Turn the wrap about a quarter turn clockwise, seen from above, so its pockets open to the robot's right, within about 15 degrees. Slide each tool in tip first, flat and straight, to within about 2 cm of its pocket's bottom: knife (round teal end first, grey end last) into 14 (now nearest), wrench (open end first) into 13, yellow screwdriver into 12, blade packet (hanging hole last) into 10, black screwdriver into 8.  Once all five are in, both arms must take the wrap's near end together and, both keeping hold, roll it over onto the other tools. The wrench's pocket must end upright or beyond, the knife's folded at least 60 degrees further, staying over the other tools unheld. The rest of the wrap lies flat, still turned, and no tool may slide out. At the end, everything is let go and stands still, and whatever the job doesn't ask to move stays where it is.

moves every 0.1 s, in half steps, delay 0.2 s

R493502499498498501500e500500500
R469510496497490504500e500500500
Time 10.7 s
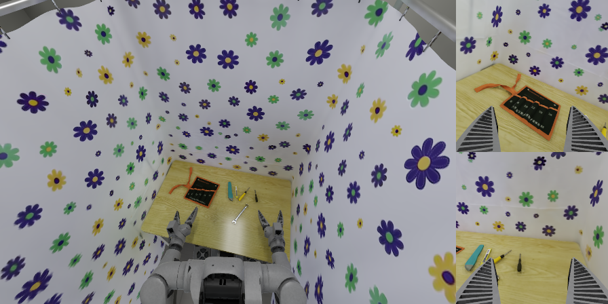C552 R561781350502538592600499498119e537739188 L436782349507538592594467506119e442737189

R436518490496480509500e500500500
R411528480491474513500e500500500
R389534467486468516500e500500500
R368532452486460521500e500500500
R359522439486456525500e500500500
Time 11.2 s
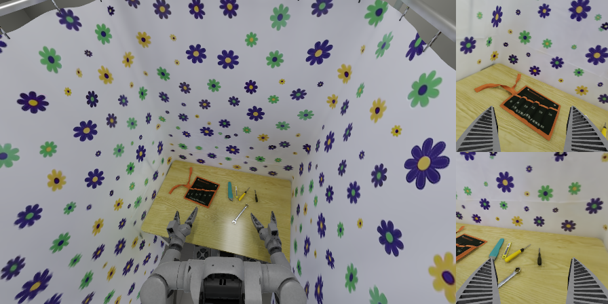C552 R547785348485542589599506514119e537739188 L436782349507538592594467506119e442737189

R359516426484456526500e500500500
R362504413485458528500e499498498
R369490405486458530500e499496498
R381482399486460530500e500500500
R399474403487464527500e500500500
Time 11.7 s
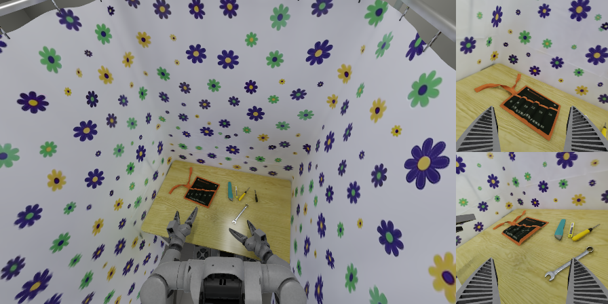C552 R510788329443544569582532547119e537739188 L436782349507538592594467506119e442737189

R418470409489468526500e500502500
R436468423489474523500e501502502
R457474441491480518500e501502502
R476484465496488509500e501502502
R492494488e500500500
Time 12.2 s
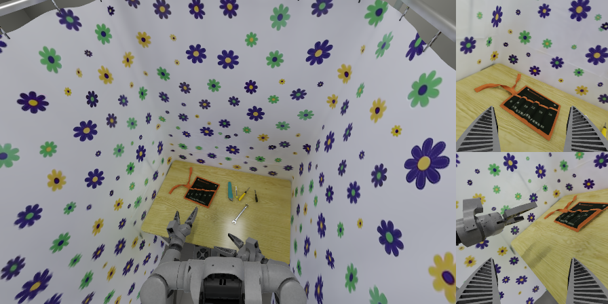C552 R487781307417533545556553564119e537738188 L436782349507538592594467506119e442737189

hold
hold
hold
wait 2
L503504514496508504460
L506508530494516510460
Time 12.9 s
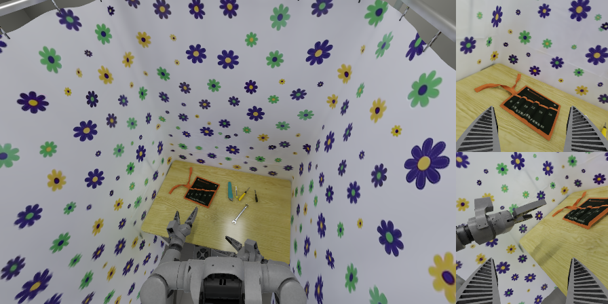C552 R485780304415532541552556565119e537739188 L436782349507538592594467506119e441739190

L519504551493526513460e406604575
L523504562491532513460e383616611
L522502570491536518468
L519504569491536518493
L519504569491534518500
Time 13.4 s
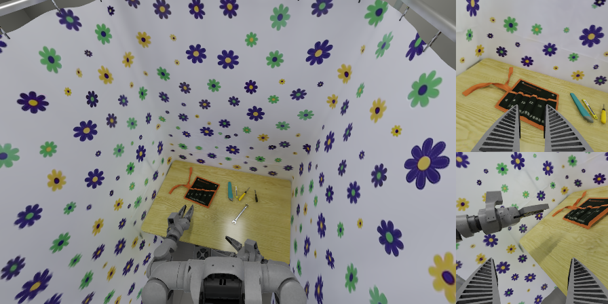C552 R485780304415532541552556565119e537739188 L437787357519548586597477491036e424756206

L515506569489534519500
L511506566490534521500e342458640
L498510566489532523500
L498512566489532523500
L498510566488532522500
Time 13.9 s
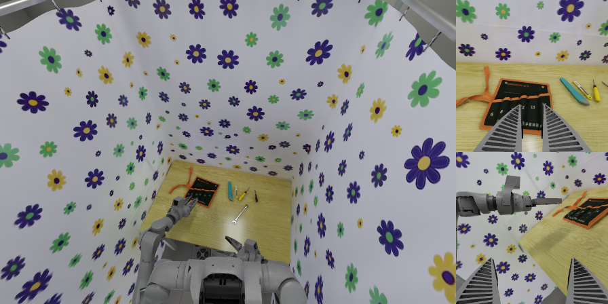C552 R485780304415532541552556565119e537739188 L441790372536560571592488464033e393762242

L501508564490532521500
L500504567490530521500e431362620
L490502561488514520500e465396621
L480498557484498522500
L495496543480488519500
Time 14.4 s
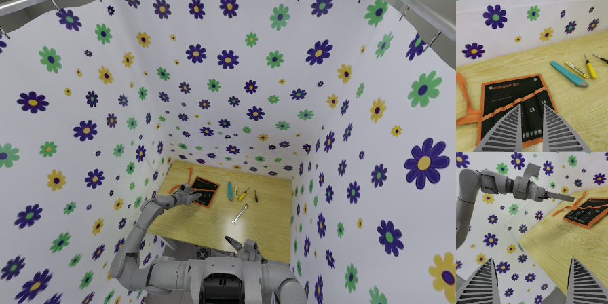C552 R485780304415532541552556565119e537739188 L444796385543575551580495440033e373739274

L488486547480480519500
L484492544479474520500e527420621
L485490546477472521500e541424625
L489486548479474520500e546426613
L494480550482476518500e549422601
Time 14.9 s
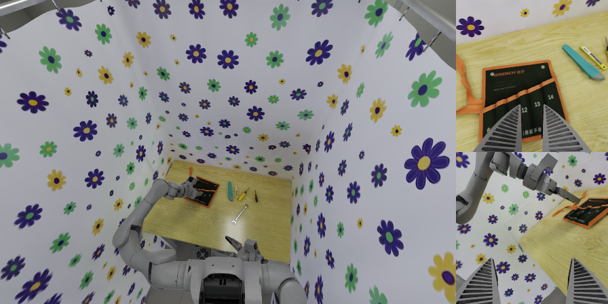C552 R485780304415532541552556565119e537739188 L446802388527589536586495449033e376723300

L498466550496484509500
L503472537500490504500
L502490513e508470516
L502484513
L503492505
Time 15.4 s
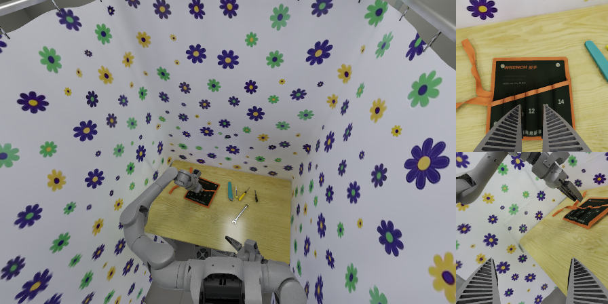C552 R485780304415532541552556565119e537739188 L445801394512596526592499461033e384711318

hold
hold
L504520498
L504542498
L500554500
L501550497499502498500e501498502
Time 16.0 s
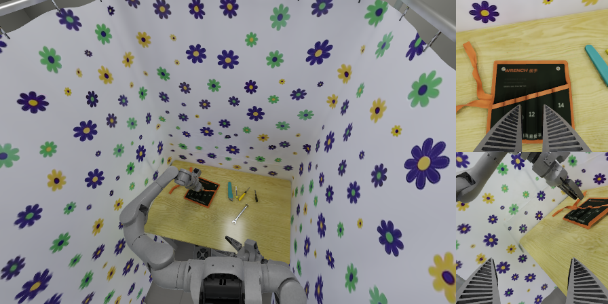C552 R485780304415532541552556565119e537739188 L446802395512595527593499462033e384710319

L499538498e499486503
L495516512
L496516509
L498522501
L498516501e503484505
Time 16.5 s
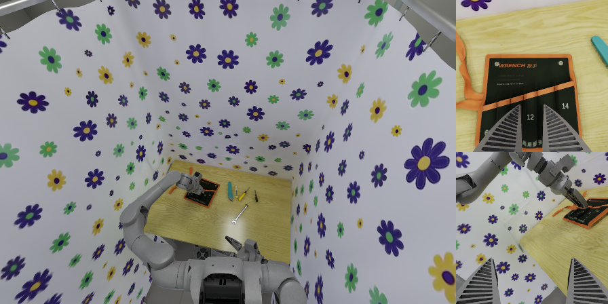C552 R485780304415532541552556565119e537739188 L446812395514595527592498462033e385711319

L498514501e502478508
L495496516
L495502512
L496510504
L496510502
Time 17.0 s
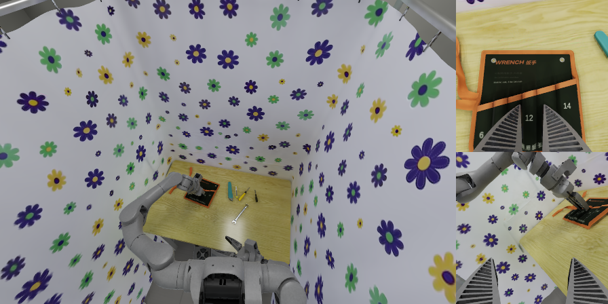C552 R485780304415532541552556565119e537739188 L447815394514595526592497462033e385709319

L496510502e503488505
L496510502e503486505
L496494513
L496496509
L496498504
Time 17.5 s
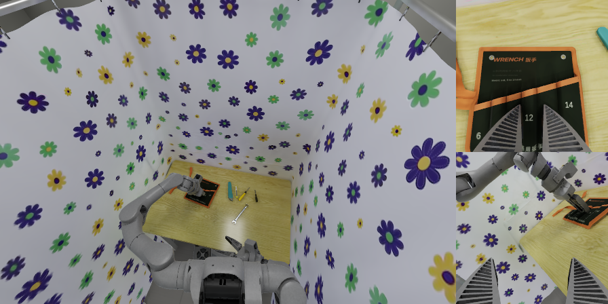C552 R485780304415532541552556565119e537739188 L447818394514596526592497462033e385708320

L495500503
L495500503
hold
hold
hold
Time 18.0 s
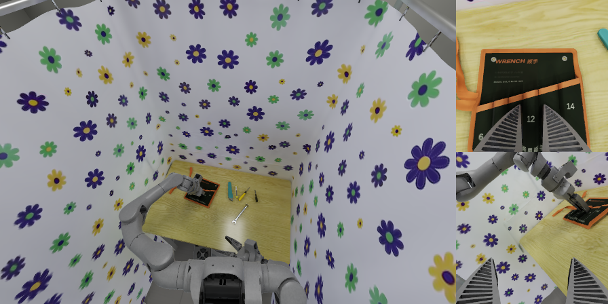C552 R485780304415532541552556565119e537739188 L446817395513595527592498462033e385708320

L500500500500500500492
L500500500500500500492
L500500500500500500484
L500500500500500500485
L500500500500500500488
L500500500500500500489
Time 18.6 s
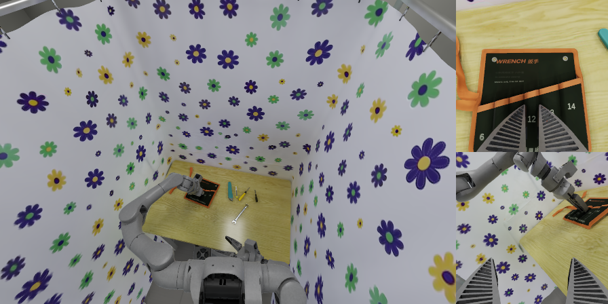C552 R485780304415532541552556565119e537739188 L446817395513595527592498462017e385708320

L500500500500500500494
L500500500500500500494
L498494501500500500494
L496490500500502500490
L490492494500516500490
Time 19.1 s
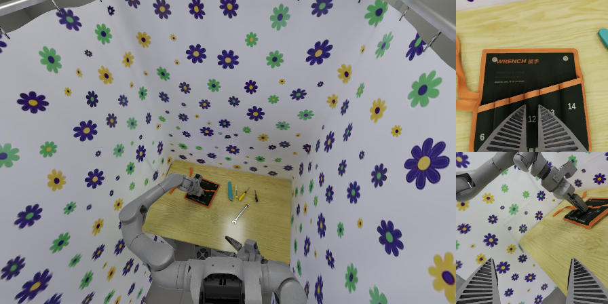C552 R485780304415532541552556565119e537739188 L446817395513595527592498462016e385708320

L486494489498528501490
L480496483498534501490
L478496484498538501490
L477500480498538501490e487470487
L478500480498538501490e487466488
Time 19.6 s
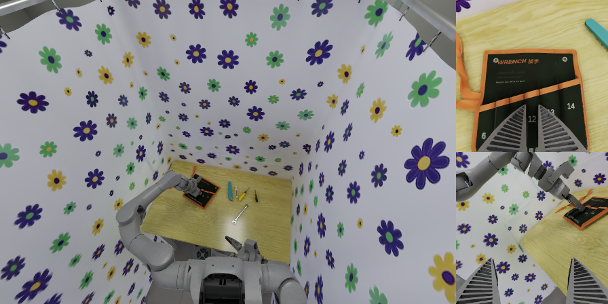C552 R485780304415532541552556565119e537739188 L442816394518595524582499443016e383705318

L484486495502538499490
L486488494501538497490
L487490493501538497490
L487490493501538497490
L488490495501538497490
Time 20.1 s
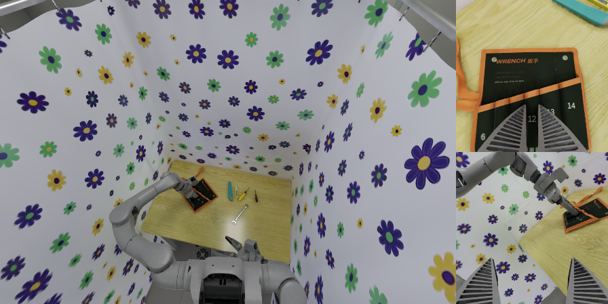C552 R485780304415532541552556565119e537739188 L436817390524596515557498418016e381699315

L486492498502536499490
L487494497502538499490
L488496495502538499490
L489498496502538499490
L491500496500534500490
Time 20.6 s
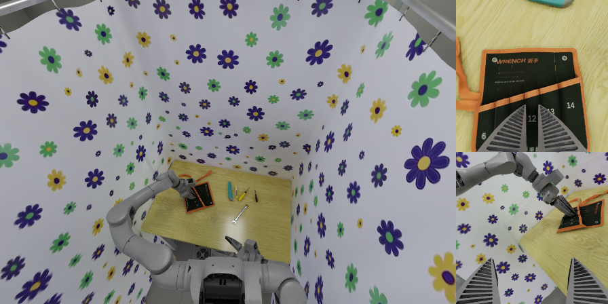C552 R485780304415532541552556565119e537739188 L432816388529596506525498403016e380697315

L495500498500522500490
L496502497502524499490
L496504496500532500490
L498504496499522498490
L501504497499518498490
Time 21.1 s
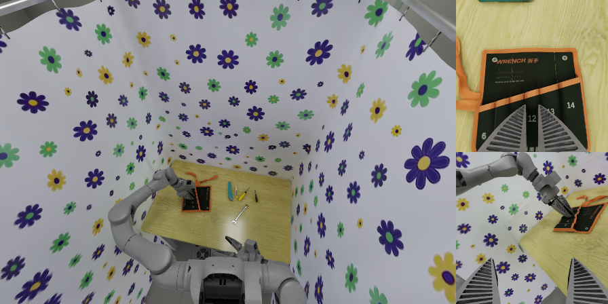C552 R485780304415532541552556565119e537739188 L430816388529596498498499400016e381697316

L497506495500522500490
L498504496500514500490
hold
hold
hold
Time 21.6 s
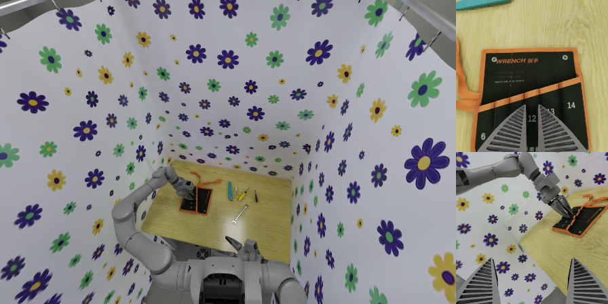C552 R485780304415532541552556565119e537739188 L429817387529595493482499402016e383698319

hold
hold
hold
hold
hold
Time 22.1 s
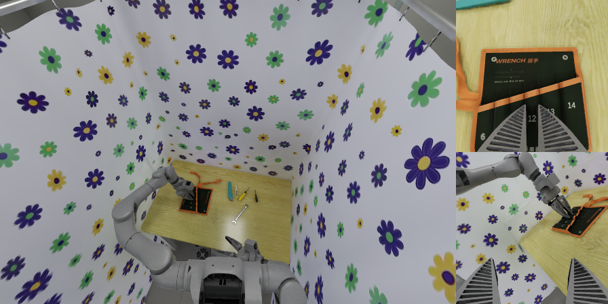C552 R485780304415532541552556565119e537739188 L429817387529595493482499402016e383698319

L501500502500500500515
L501500502500500500515
L510482502503508501513
L520464503504516504500
L560464508511534508500
L595474510514550511500
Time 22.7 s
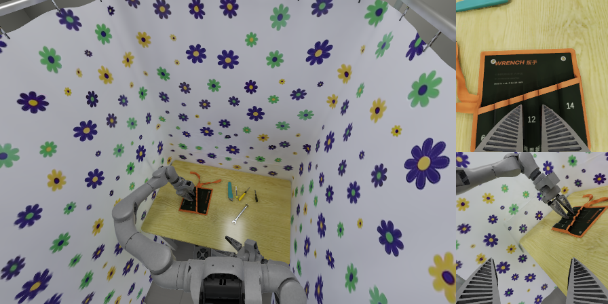C552 R485780304415532541552556565119e537739188 L430816387528596493479499402029e385698320

L615480507515558512500e561472554
L617480506515558512500e572468558
L619474518518558513500
L619482514518558513500
L617494506515560512500
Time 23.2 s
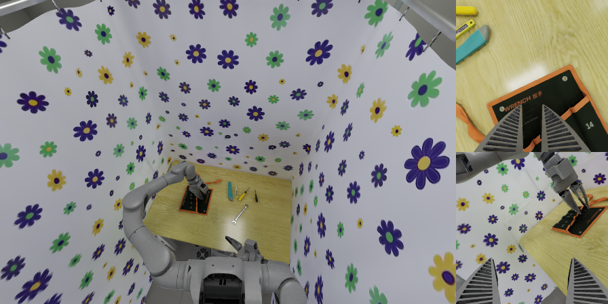C552 R485780304415532541552556565119e537739188 L453810390515599494440505420029e396692329

L614498507513558513500
L614504507513558513500e616480538
L617506506515558512500e624478529
L609498512517552512500
L596500508514546511500
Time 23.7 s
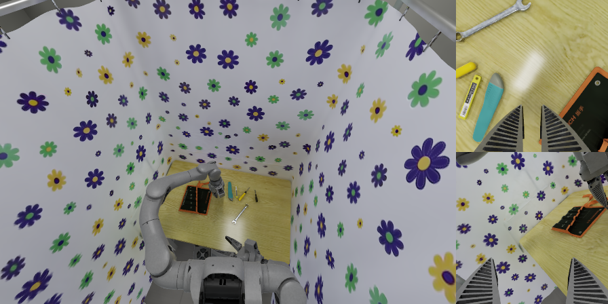C552 R485780304415532541552556565119e537739188 L482810392502600502408503461029e420690340

L565504505508532507500
L544504502504520504500
L521502503503510501500e534484496
L509500500e519482497
L507490505
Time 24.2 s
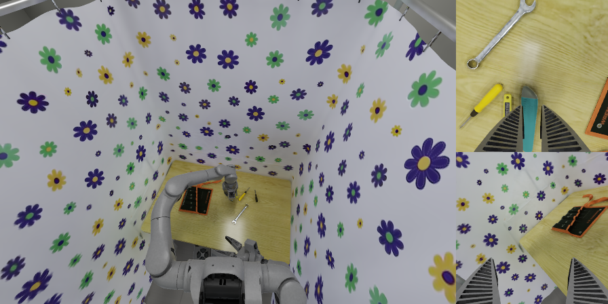C552 R485780304415532541552556565119e537739188 L500811393497599511401498490029e439689342

L505494502
L504498500
L504498500
hold
hold
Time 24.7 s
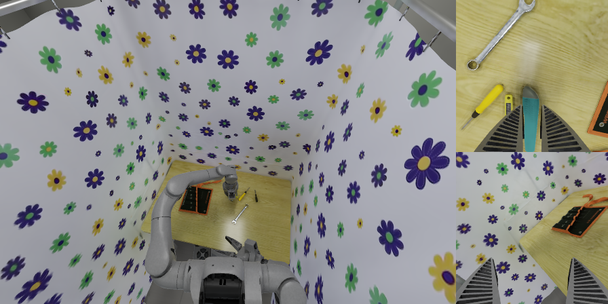C552 R485780304415532541552556565119e537739188 L500810394498599512400499491029e441687342

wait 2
L502516499500502500517
L504528498500502500517
L501528497501502502509
L497524499e517502498
L497522504e519498497
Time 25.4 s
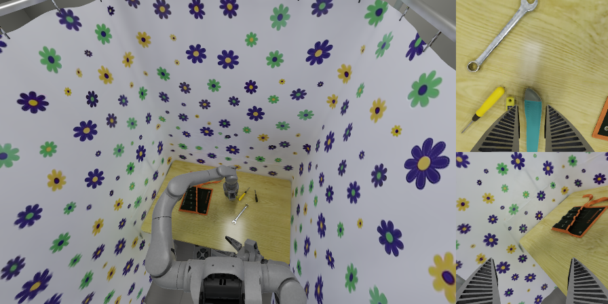C552 R485780304415532541552556565119e537739188 L502813393498599511400499491044e442688342

L503512505
L502508504
L499510503
L497512504
L496514502
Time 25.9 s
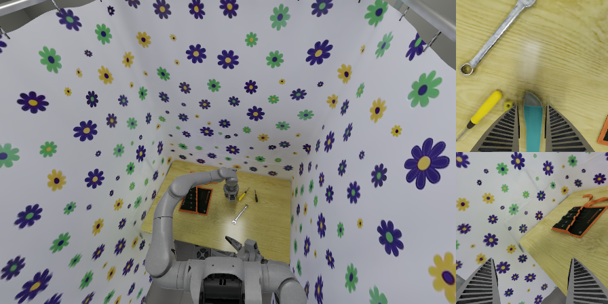C552 R485780304415532541552556565119e537739188 L502817393498599511400499492045e444689342

L496512502
L497512504e513498498
L496510506e514498497
L501500506
L500500504
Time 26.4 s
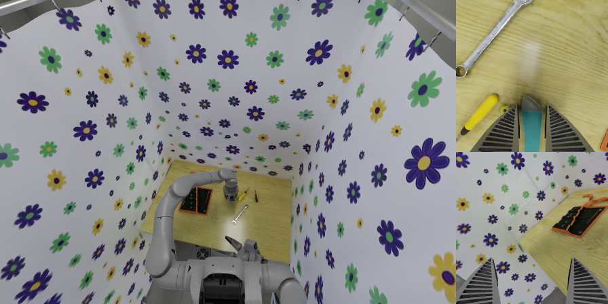C552 R485780304415532541552556565119e537739188 L501820393498599511400499492045e446690342

hold
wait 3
L500500500500500500495
L500500500500500500495
L500500500500500500490
L500500500500500500490
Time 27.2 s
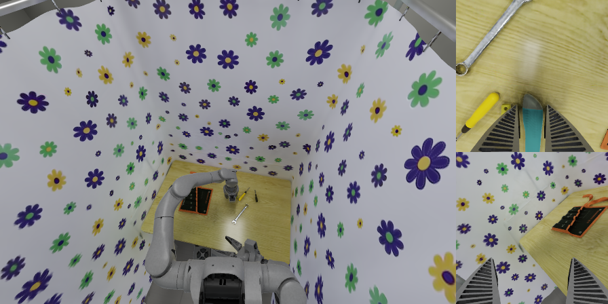C552 R485780304415532541552556565119e537739188 L501820393498599512400499492042e446689342

L500500500500500500490
L500500500500500500490
L500500500500500500495
L500500500500500500495
L500476500500500500495
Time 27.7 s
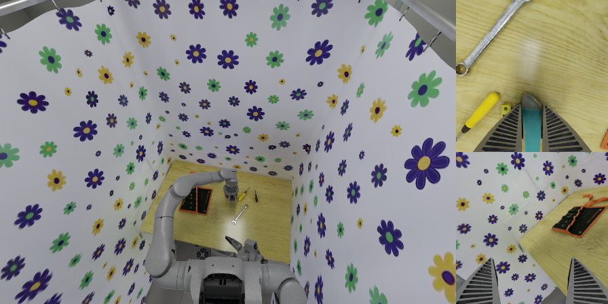C552 R485780304415532541552556565119e537739188 L501820393498599512400499492032e446689342

L500450500500500500505
L495446494500490500500
L487454484500480500500
L477472472501462502500
L472484463503448501500
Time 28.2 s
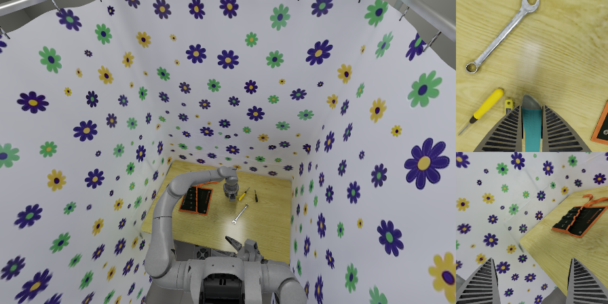C552 R485780304415532541552556565119e537739188 L501813392497599511401499487032e444684341

L468492455502442499500
L468494455500442500500e481474494
L467498456500444500500e490478494
L469498462503444501500
L469502457501444502500
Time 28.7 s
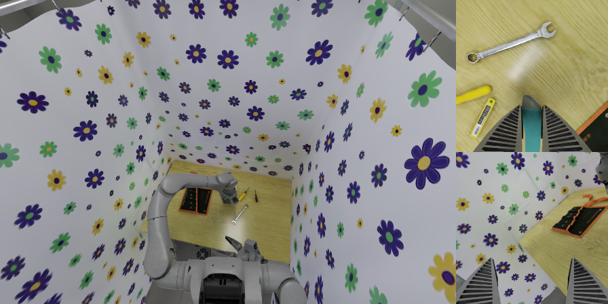C552 R485780304415532541552556565119e537739188 L493810380493599508418499443032e437679340

L470506455501444502500
L468512454500444500500
L467516452500442500500
L468516455498450501500
L470518459496458502500
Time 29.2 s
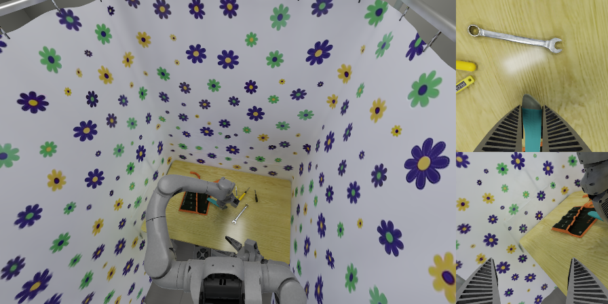C552 R485780304415532541552556565119e537739188 L485811369489599505457500410032e433681341

L480514470498470501500
L486512478498480501500
L493506486498492501500e498506501
L498502496
L502498504
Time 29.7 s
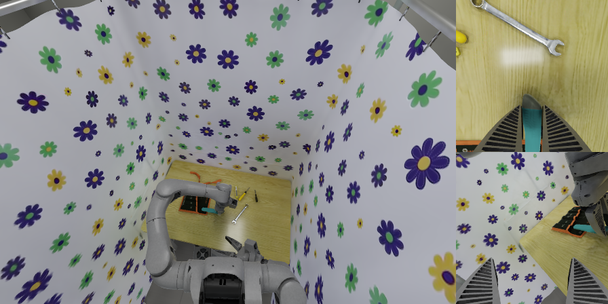C552 R485780304415532541552556565119e537739188 L480814361488599500484498401032e428690342

L504498503
hold
hold
hold
hold
hold
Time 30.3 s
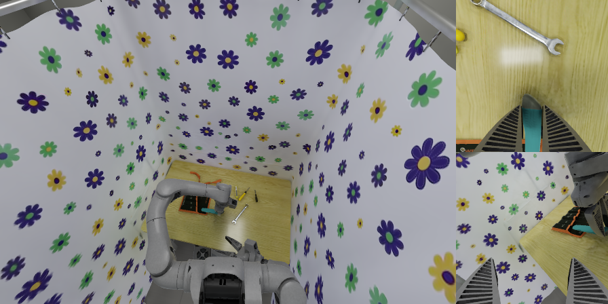C552 R485780304415532541552556565119e537739188 L480814361488599500485498401032e428690342

L496510502
L490520503
L487522505
L486518507
L484512508e498480496
L481510507e498472496
L483498515
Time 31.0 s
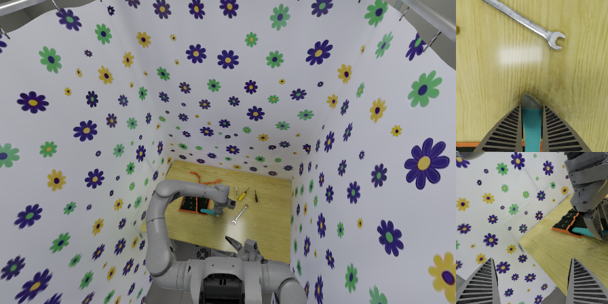C552 R485780304415532541552556565119e537739188 L477818360488599499485497401032e427691342

L479500511
L471502506
L469500509e485470492
L462498510e481464489
L461494515
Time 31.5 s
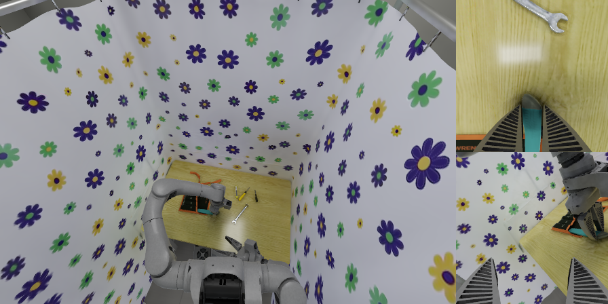C552 R485780304415532541552556565119e537739188 L471820361488599499485497401032e424687341

L454496512
L453496513
L459496512
L465496511
L471498510e486478489
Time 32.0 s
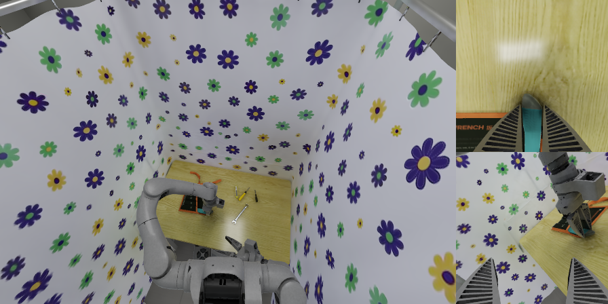C552 R485780304415532541552556565119e537739188 L460820363488599499485498401032e418681338

L486498507e495480494
L490496507
L487498505
L484498504
L489498505
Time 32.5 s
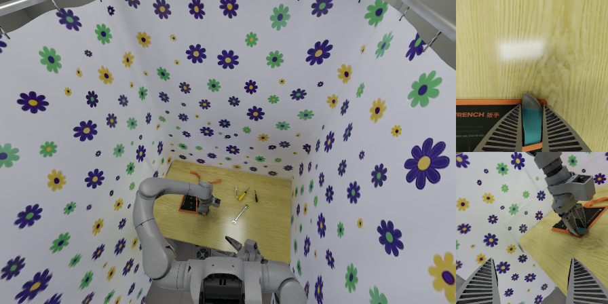C552 R485780304415532541552556565119e537739188 L454819365488599500485498401032e415678337

L489498505
L489498505
L489498505
L491500505
L495500503
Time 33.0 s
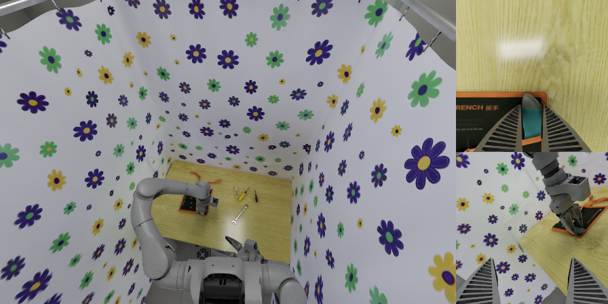C552 R485780304415532541552556565119e537739188 L451819365488599500485498401032e413678336

hold
hold
hold
L499498503502500499514
L501498502502500499507
L520498499
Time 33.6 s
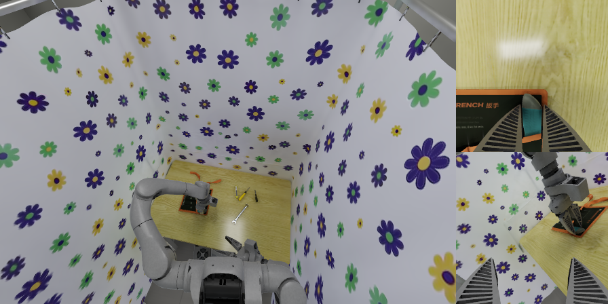C552 R485780304415532541552556565119e537739188 L450819365488599500485498401034e413678336

L537498497
L544504489
L543506492497500499500
L535510494
L527510495
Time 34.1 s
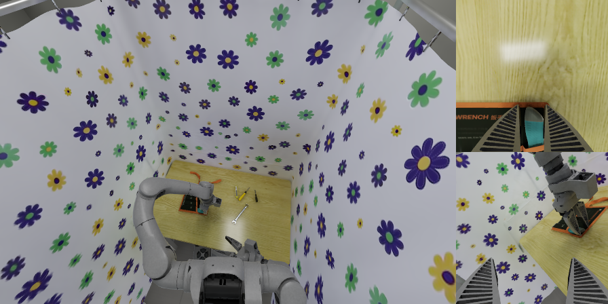C552 R485780304415532541552556565119e537739188 L458819365489599501484499401039e416679337

L513506495
L503502496
L498502496
L498502496
L498500496
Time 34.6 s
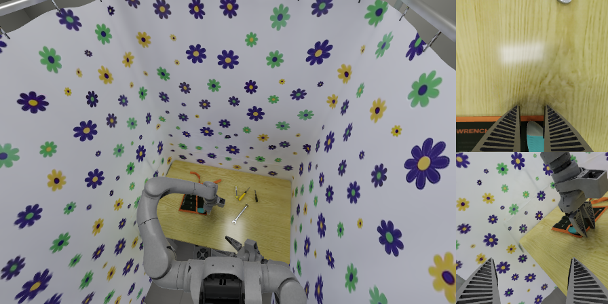C552 R485780304415532541552556565119e537739188 L462820365489599501483499401039e420680339

hold
hold
L500500500499500498495
L500500500499500498495
L500500500500500500490
